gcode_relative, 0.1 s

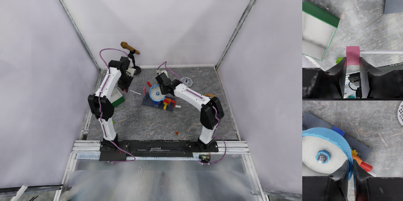R 371 -56 167, 65 7 -75, 25 -96 12, 8. L 356 227 203, 17 -1 -99, -38 -92 -6, 22. Camera -173 0 971, 50 5 -87, 1 -100 -5

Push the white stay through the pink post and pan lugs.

T1 G91 G1 X0.0 Y0.0 Z0.0 A0.0 B0.0 C0.0 S0.0
T2 G91 G1 X10.1 Y2.4 Z-6.6 A0.0 B0.0 C0.9 S0.0
